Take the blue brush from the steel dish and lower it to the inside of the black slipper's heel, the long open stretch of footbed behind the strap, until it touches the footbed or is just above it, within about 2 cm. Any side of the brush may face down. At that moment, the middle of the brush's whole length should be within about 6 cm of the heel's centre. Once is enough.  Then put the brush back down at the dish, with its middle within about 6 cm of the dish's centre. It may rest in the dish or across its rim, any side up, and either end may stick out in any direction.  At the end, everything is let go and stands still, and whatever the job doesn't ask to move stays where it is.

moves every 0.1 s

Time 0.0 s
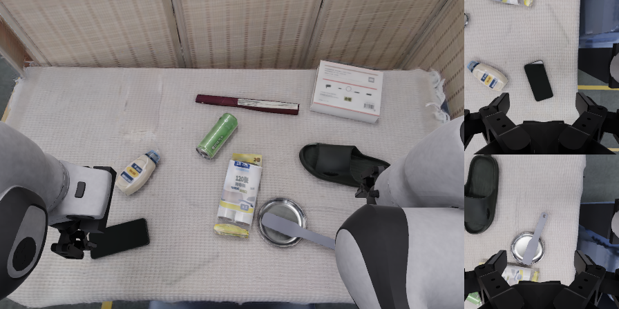C567 R559645284501600500499500400085e558560166 L436647284501600499496499400085e433560167

R496514502500502500477
R492527504500504500477
R488542505500507500480
R485552505499509501489
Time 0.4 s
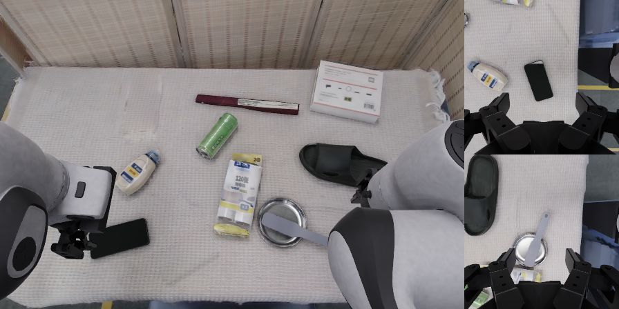C567 R558651285502600501495501400063e558559168 L436647284501600499496499400085e433560167

R483555504499511501500
R484555504499512501500
R484554504499513501500
R485554504499514501500
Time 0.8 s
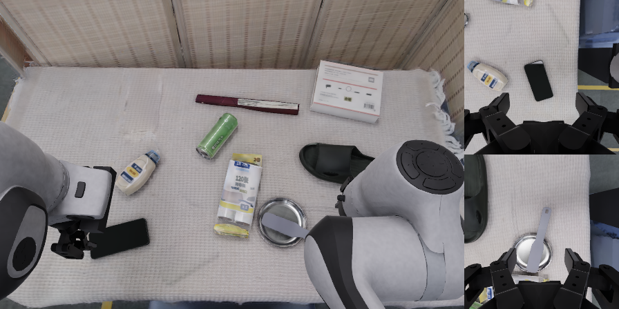C567 R554666287502600501485501401062e557556176 L436647284501600499496499400085e433560167

R488541503499511501500
R490542503499511501500
R491543504500511501500
R490548504500512501500
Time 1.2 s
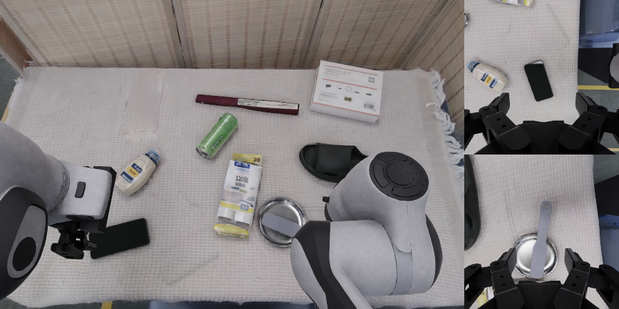C567 R551677288501600501475501403062e556553186 L436647284501600499496499400085e433560167

R493540501499510501500
R494539500499509501500
R496535501499508501500
R496533501499507501500
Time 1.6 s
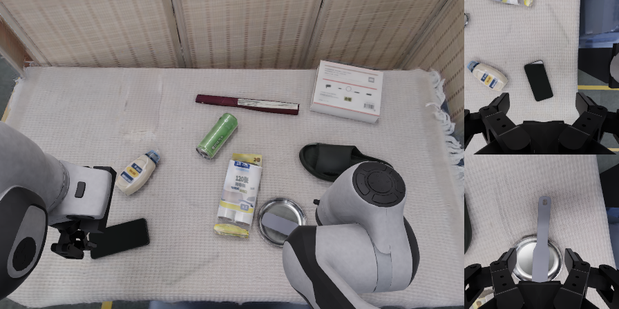C567 R549687288501600500468501405062e555552196 L436647284501600499496499400085e433560167

R496530500499506501500
R497524500499505501500
R497521500500504501500
R498518500500504501500
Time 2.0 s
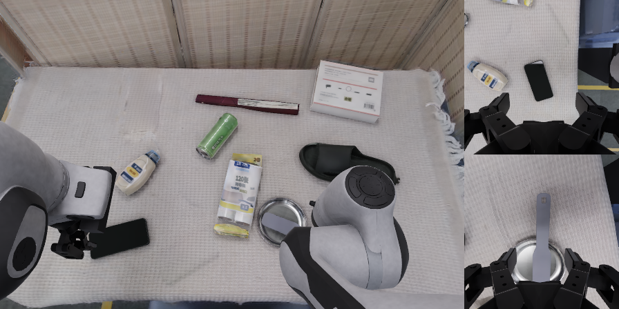C567 R549693289500600500466500406062e555552203 L436647284501600499496499400085e433560167

R498516499500503501500
R499516498
R499515498
R499516498
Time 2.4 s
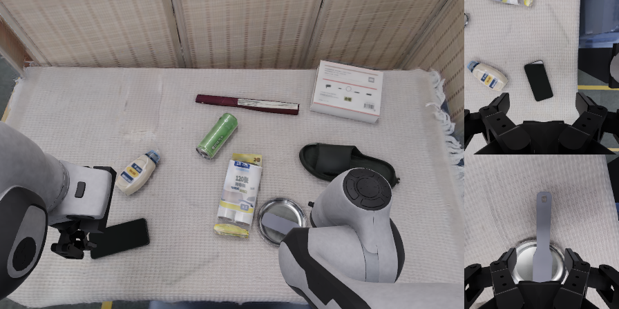C567 R549696289500600500465500406062e555552206 L436647284501600499496499400085e433560167

R499514498
R499511498
R499508498
R499506498
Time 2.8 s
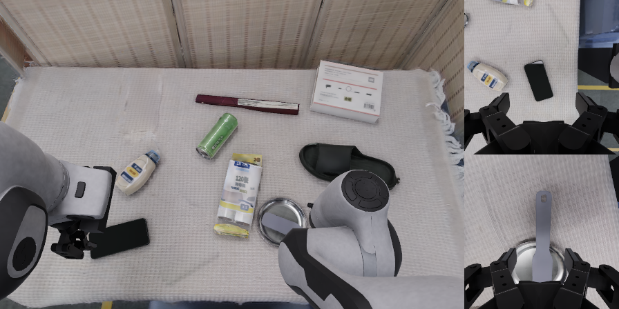C567 R548698289500600500465500406062e555552209 L436647284501600499496499400085e433560167

R499505498
R499504498
R499503498
R500502499
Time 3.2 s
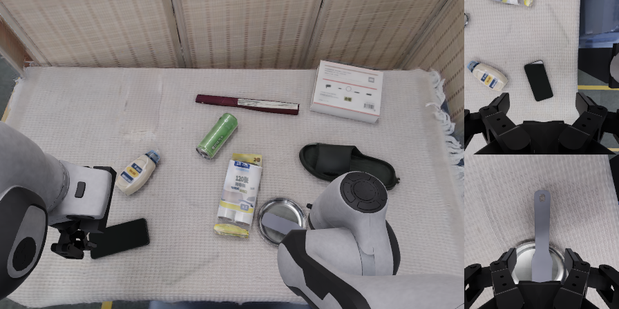C567 R548699289500600500464500407062e555552210 L436647284501600499496499400085e433560167

hold
hold
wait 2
R499511500
R499523500
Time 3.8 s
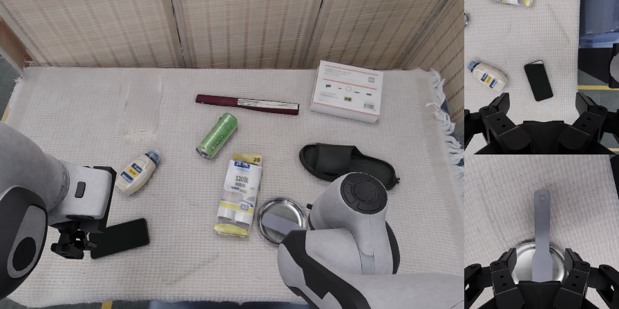C567 R548699289500600500463500407062e555553211 L436647284501600499496499400085e433560167

R499533500
R499539500
R500536500
R500530501
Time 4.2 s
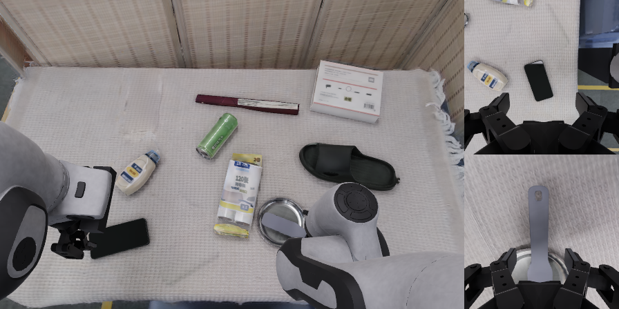C567 R548709288499600501462500407062e556555222 L436647284501600499496499400085e433560167

R501519503
R502510506
R503503507500499499460
R503500507500499499460
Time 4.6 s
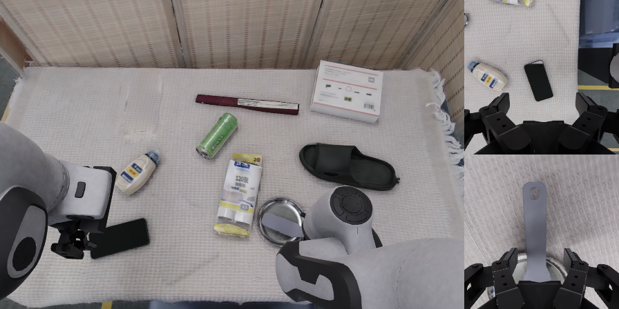C567 R547713287499600500462499407055e556556227 L436647284501600499496499400085e433560167

R503500506500499499460
R503500505500498498460
R503501504500499499460
R502501502499499499469
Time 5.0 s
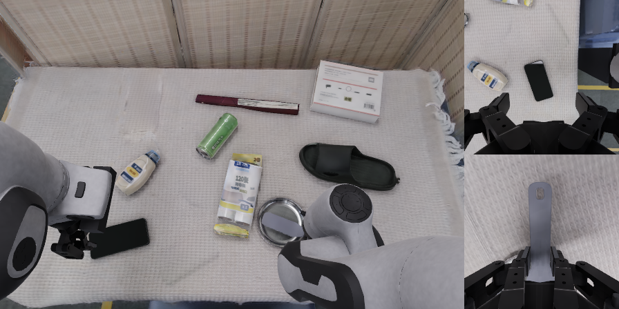C567 R548713288500600501463500407025e557556228 L436647284501600499496499400085e433560167

R501501501499500500475
R500501500499500500475
R500501499499500500475
R500501498
R499501498
R499501498
R500501498
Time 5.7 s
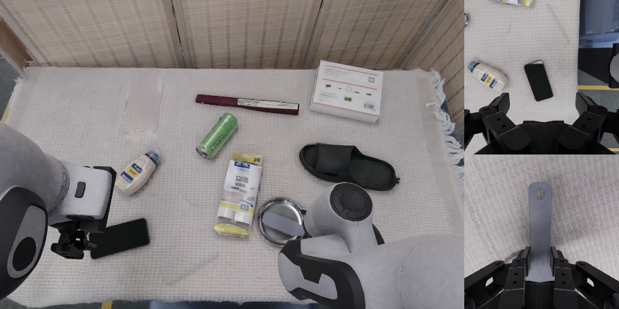C567 R548713289500600501463500407025e557556228 L436647284501600499496499400085e433560167

R502487500
R505473501
R516456508
R527442517502498500490
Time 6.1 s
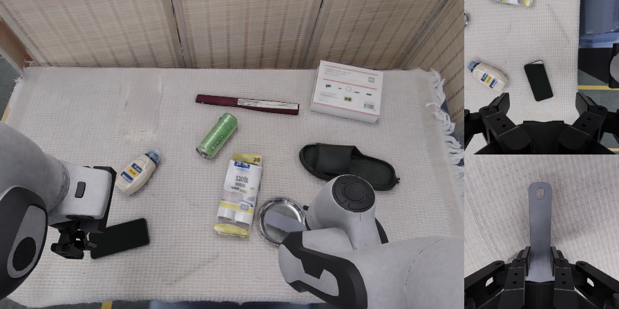C567 R549710289500600497462498407025e557556225 L436647284501600499496499400085e433560167

R536443522503497500490
R541450523503497501490
R540460521502497501490
R527474514502497501490
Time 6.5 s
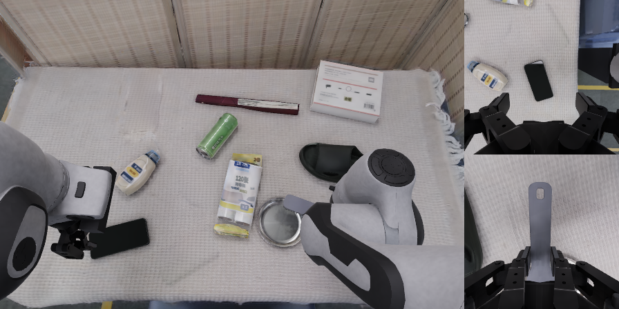C567 R562696297501600499464499407025e558553215 L436647284501600499496499400085e433560167

R526482515502497501490
R528487517501496501490
R535489522501496501490
R529492519501497501490
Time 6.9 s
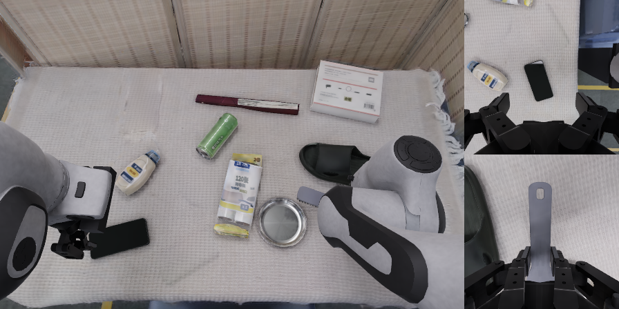C567 R571693302501600499465500406025e560553216 L436647284501600499496499400085e433560167

R531495521501496501490
R533497523500496501490
R537497526500495501490
R529497522500496501490
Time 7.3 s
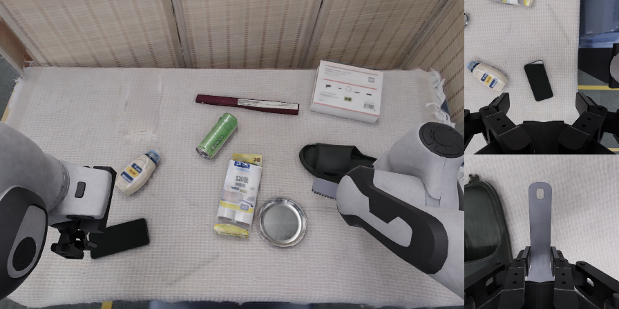C567 R581692308500600499466499406025e562554221 L436647284501600499496499400085e433560167

R531497523501496501490
R531498524501495501490
R536497527501495501490
R528496522501496501490
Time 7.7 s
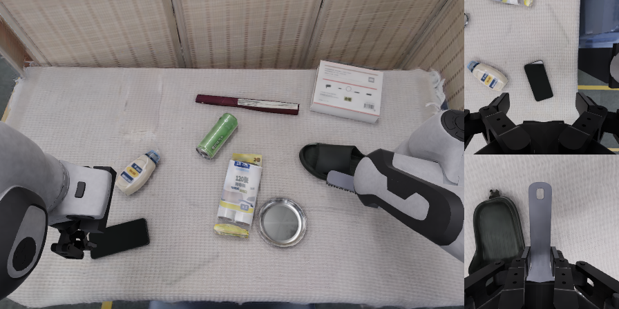C567 R589693313501600499469500405025e565556226 L436647284501600499496499400085e433560167

R529496524501496501490
R530496525501496501490
R533496528501496501490
R526496523501497501490
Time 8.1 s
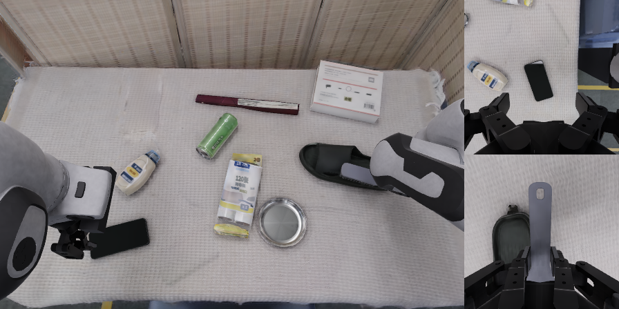C567 R600693319501600499470500405025e568559232 L436647284501600499496499400085e433560167

R524496522501497502490
R521496520501497502490
R519495519501497502490
R516495518502497502490
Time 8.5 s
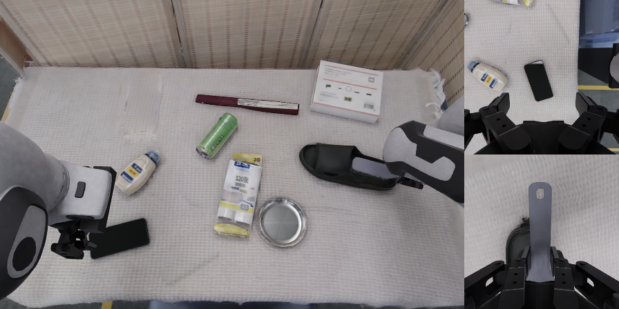C567 R607693323502600498471499404025e571561236 L436647284501600499496499400085e433560167

R512495516502497502490
R508497513502498503490
R506498512502498503490
R504499511502498503490
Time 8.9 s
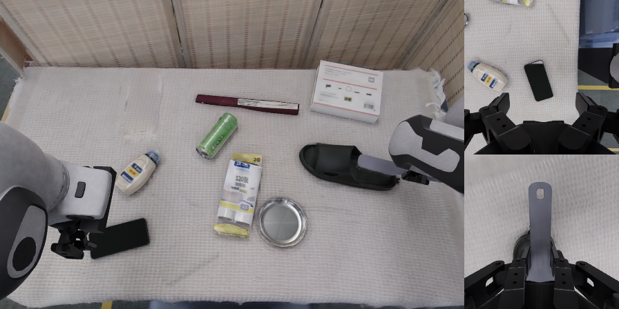C567 R612694326502600498472499404025e572563239 L436647284501600499496499400085e433560167

R504499510502498503490
R503499510502498503490
R503498510502498503490
R501496509502498503490
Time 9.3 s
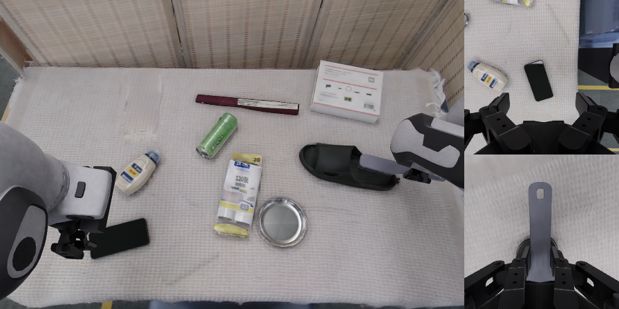C567 R614696327502600498473498404025e574564241 L436647284501600499496499400085e433560167

R499495508502499503490
R497493506503499503490
R496493506503499503490
R496492505503499503490
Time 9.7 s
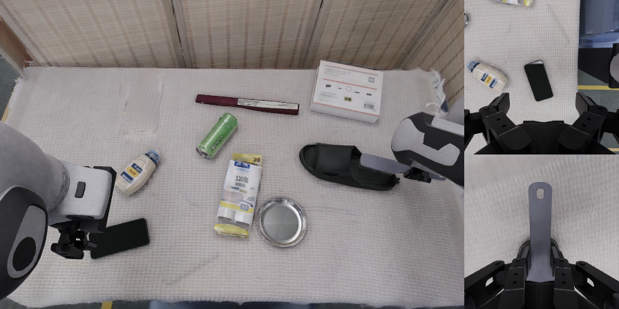C567 R614696328502600498473498404025e574565242 L436647284501600499496499400085e433560167

R496492505503499503490
R497493504502499502490
R497494502
R497495500
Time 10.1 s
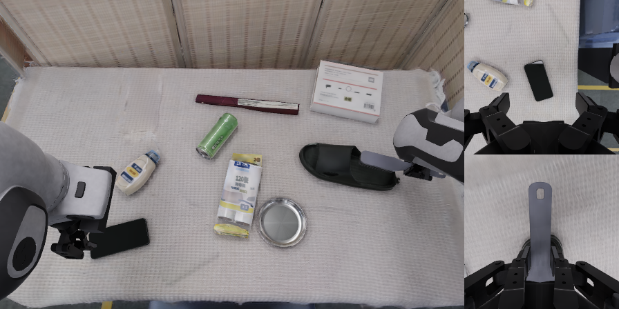C567 R614695329500600499473500404025e574565242 L436647284501600499496499400085e433560167

R497496499
R498497498
R498498498
R499499498
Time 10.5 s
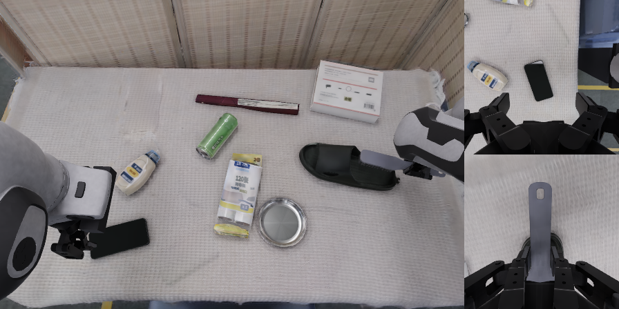C567 R614694330500600500474500404025e574565242 L436647284501600499496499400085e433560167

R499500498
R499500498
R499501498
R500501498
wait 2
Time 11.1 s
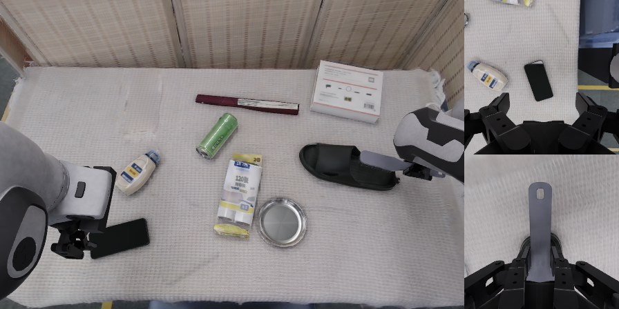C567 R613695329500600499474499404025e574564241 L436647284501600499496499400085e433560167

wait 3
R501513501
R501524501
R501525502
R502530504
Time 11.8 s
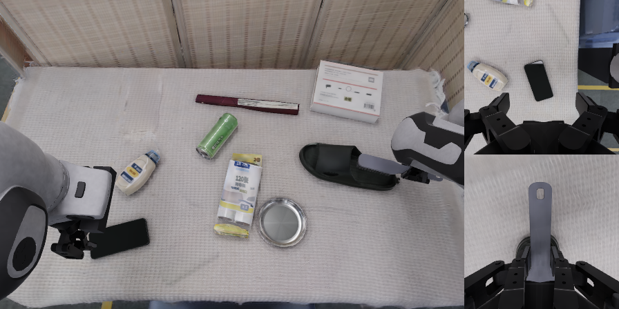C567 R613698328499600499474499404025e574565242 L436647284501600499496499400085e433560167

R502530506
R503529507
R503526507
R503522507
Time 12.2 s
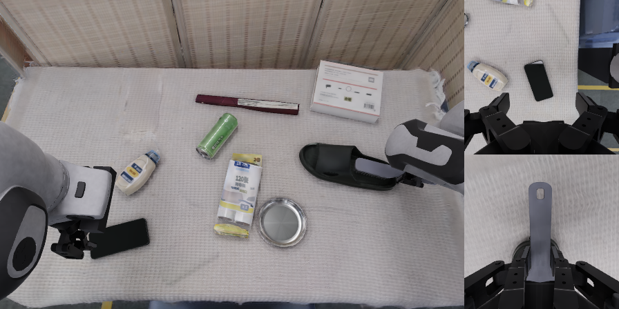C567 R613704327500600498473498404025e575567245 L436647284501600499496499400085e433560167

R503519508
R502518508
R502518508
R503518508
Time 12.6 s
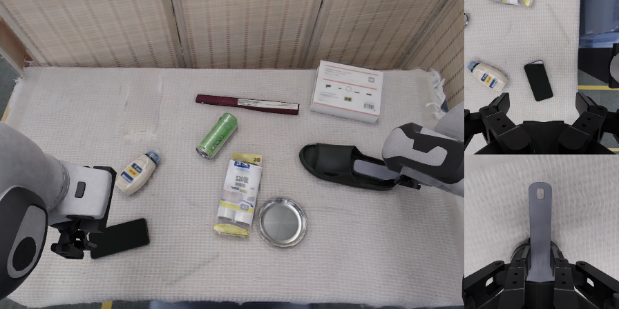C567 R613707327500600498473498404025e576569247 L436647284501600499496499400085e433560167

R503517508
R503514508
R503511508
R503509509
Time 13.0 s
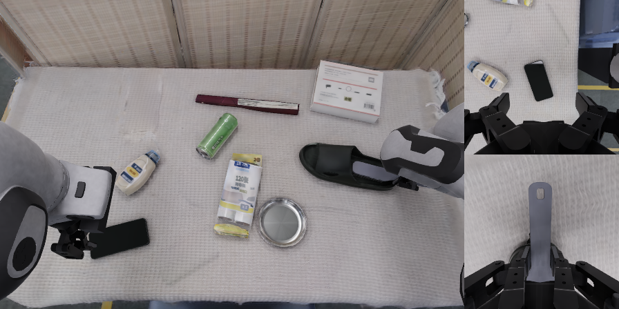C567 R613709327500600498473498404025e576570248 L436647284501600499496499400085e433560167

R503508509
R503508508
R503506506
R502505505
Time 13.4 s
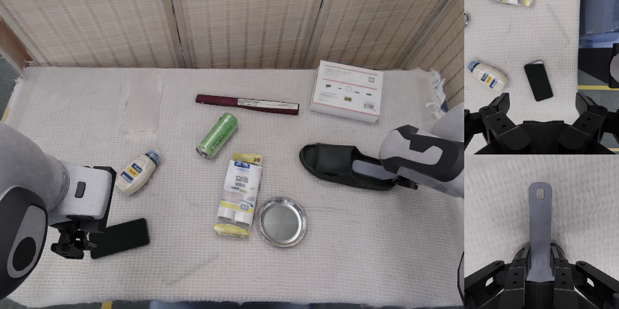C567 R613710329500600500474499404025e577571249 L436647284501600499496499400085e433560167

R501503503
R500502501
hold
hold
